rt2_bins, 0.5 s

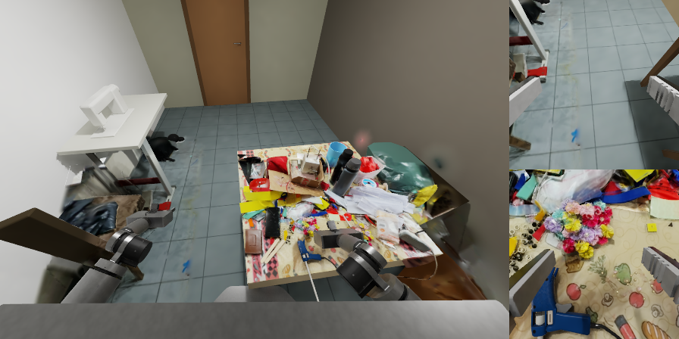R 399 -297 115, 59 3 -81, 7 -100 2, 64. L 517 428 97, 76 1 -65, 1 -100 0, 78. Base. Camera 85 -3 819, 69 0 -72, -1 -100 0

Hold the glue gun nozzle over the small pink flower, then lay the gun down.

0 77 187 100 131 150 135 69 128 128 128 128 128 128 1 128 128 128
